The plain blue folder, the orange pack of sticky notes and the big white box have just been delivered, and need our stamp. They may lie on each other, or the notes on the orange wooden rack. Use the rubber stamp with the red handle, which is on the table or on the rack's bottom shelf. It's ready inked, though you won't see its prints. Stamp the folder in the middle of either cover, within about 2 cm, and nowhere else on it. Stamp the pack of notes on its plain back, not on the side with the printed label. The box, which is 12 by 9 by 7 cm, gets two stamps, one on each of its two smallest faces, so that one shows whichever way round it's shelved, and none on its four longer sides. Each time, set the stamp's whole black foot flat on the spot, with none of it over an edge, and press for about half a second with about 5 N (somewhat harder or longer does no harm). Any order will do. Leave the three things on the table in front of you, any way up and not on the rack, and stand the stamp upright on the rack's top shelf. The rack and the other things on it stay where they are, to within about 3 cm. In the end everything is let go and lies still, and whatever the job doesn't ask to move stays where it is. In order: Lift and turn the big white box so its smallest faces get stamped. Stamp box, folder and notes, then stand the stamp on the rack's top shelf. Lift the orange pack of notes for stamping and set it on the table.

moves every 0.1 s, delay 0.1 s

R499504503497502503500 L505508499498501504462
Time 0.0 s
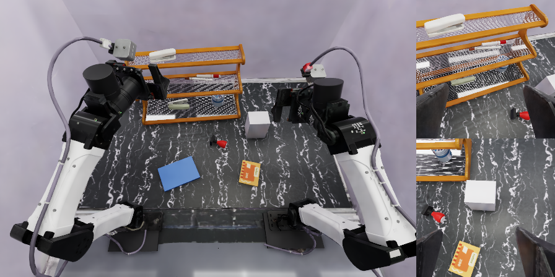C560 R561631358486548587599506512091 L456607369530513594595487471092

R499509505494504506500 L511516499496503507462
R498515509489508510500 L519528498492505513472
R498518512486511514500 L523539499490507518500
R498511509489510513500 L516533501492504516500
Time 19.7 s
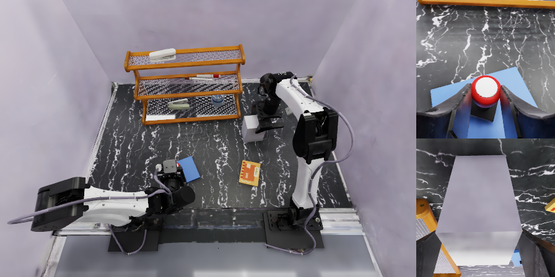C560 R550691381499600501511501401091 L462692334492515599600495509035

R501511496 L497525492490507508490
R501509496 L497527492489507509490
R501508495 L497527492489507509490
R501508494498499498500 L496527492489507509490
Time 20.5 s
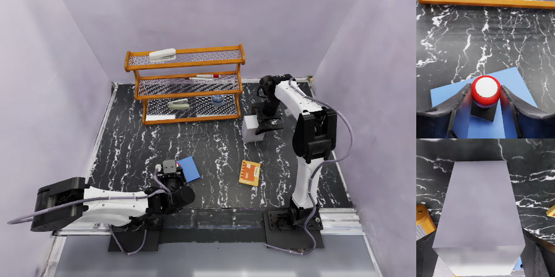C560 R550693381500600499511499401091 L462692334492515599599494509035

R500500498 L497526492490507509490
L497526492490507509490
L497526492489507509490
L497526492489507509490
L497526492489507509490
L497526492489507509490
L497526492489507509490
R500500499500500500460 L498519494492505506490
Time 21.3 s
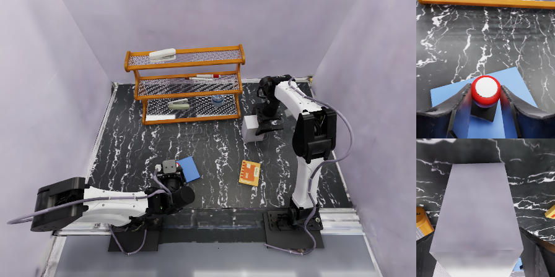C560 R551693381501600499511499401091 L462692334492515599599494509035

R500500499500500500460 L500512496495503503490
R500500499500500500460 L501505499498501501490
R500500500500500500460 L503499501500500499490
R500486500500500500460 L503486500
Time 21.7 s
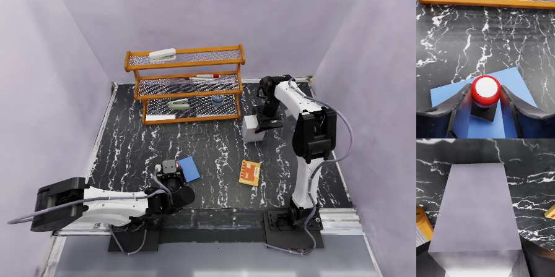C560 R551693380501600499511499401066 L462692334492515599599494509035

R500472500500500500460 L503473500
R494457496506499502490 L504459504496500497490
R487446495513497505490 L506450508494501494490
R481452488520496508490 L505461515488502492490
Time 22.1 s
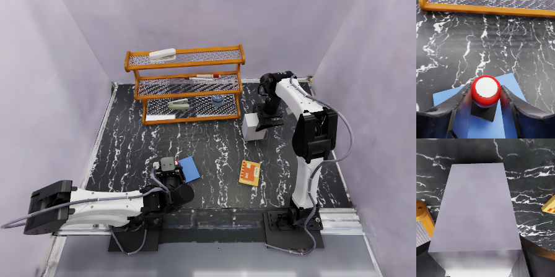C560 R550688380501600500512499401066 L463681335493515599599488509035

R475452484526494510490 L503477519482504491490
R472457487530493513490 L507490521478507488490
R469461496532493515490 L513493521477509485490
R467464503533493517490 L519492520478511481490
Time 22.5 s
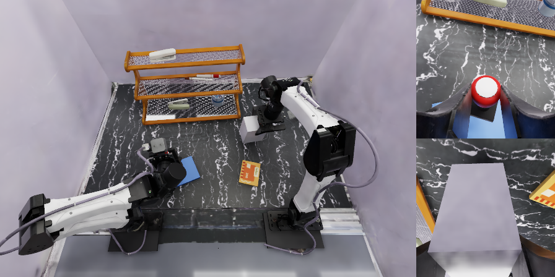C560 R546680369495598517518517403066 L460674342491530595596479516035

R465465505534493517490 L522490520479512478490
R464462505534492518490 L524488520480512475490
R463458505535492519490 L525487520481512473490
R463455506535492521490 L527484520482511471490
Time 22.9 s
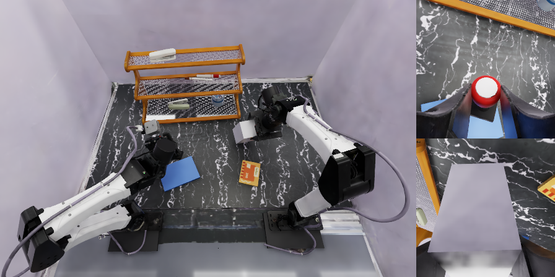C560 R539677364484591537523540411066 L460672350500547588592466519035

R463454505535492522490 L528481520484511469490
R463452504534491522490 L528479521485510468490
R462450504534491523490 L527477521487510467490
R462447503534490524490 L527473522488510466490
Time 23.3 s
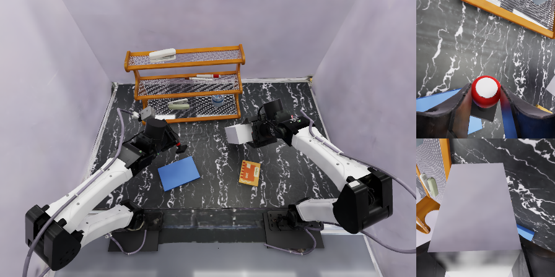C560 R532674360469578554523561425066 L462671357513560579583450524035

R462446501535490525490 L527470523490510466490
R463443500535490525490 L527468525491510465490
R462440498535489526490 L526467525492510465490
R463436497535489527490 L525464526494510464490
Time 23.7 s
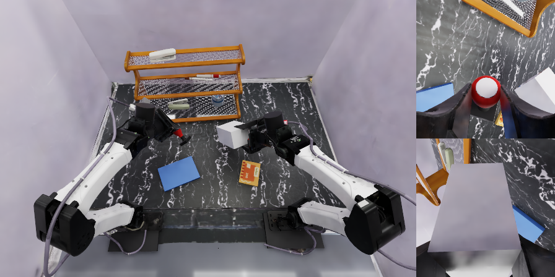C560 R525672356454560565519578441066 L464668365530564571568434531035

R464435495535488527490 L525461528496510464490
R465433493535488528490 L524457530498511464490
R465430490535488528490 L524454532499511464490
R468429489534488528490 L523452533501511464490
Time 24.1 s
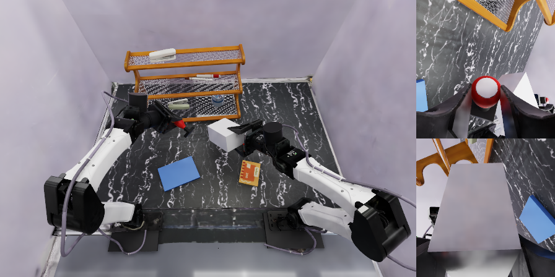C560 R516668353440539570512591459066 L466665373548560564550421537035

R470429488533488528490 L521451532502512464490
R479437492527491523490 L518456522504511472490
R486445495521494519490 L522458511505510476490
R492450496517496515490 L526460500506509480490
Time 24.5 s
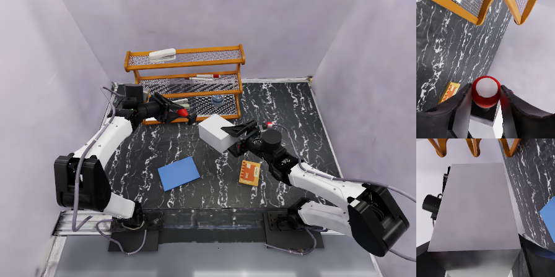C560 R510662351431519570502597475066 L470661380563550559532414539035

R495455497514496513490 L525462498507508483490
R496462496512496511490 L524469494506508487490
R496466496510496510490 L521476490505507490490
R497469497510497509490 L518480488504506492490
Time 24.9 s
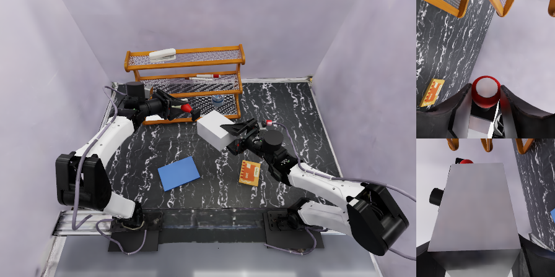C560 R509657351429512570497598480066 L474656381568543559525410537035

R498473498508498508490 L515482487504505493490
R499478499507499506490 L513479489505505494490
R500484500505500504490 L512479490506504494490
R500489500504501502490 L512480491506504494490
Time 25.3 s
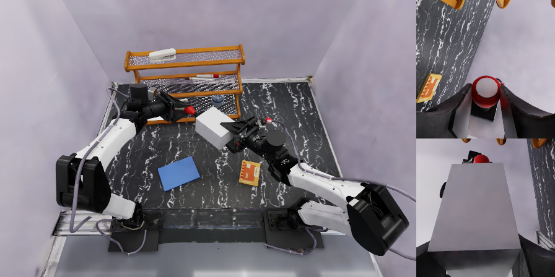C560 R508652350428504569492599485066 L477656378570542557524410537035

R501493501 L510482492505503495490
R501496501 L508482495505503495490
R500497500 L506481497505503495490
R500498500 L505482498505503495490
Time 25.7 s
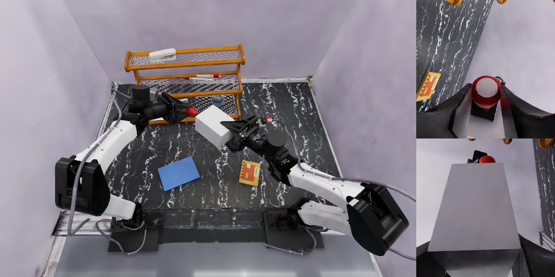C560 R508651350427503569491599487066 L479656376570542557524410537035

R500498500 L505482498505503495490
L505482497505503495490
L505483497505503495490
L505486496504504496490
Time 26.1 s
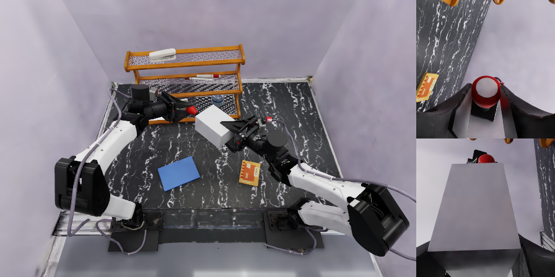C560 R508651350428502569491599487066 L479653377571539559522409535035

L504492497502503497490
L503499497
L501502499
L500503499
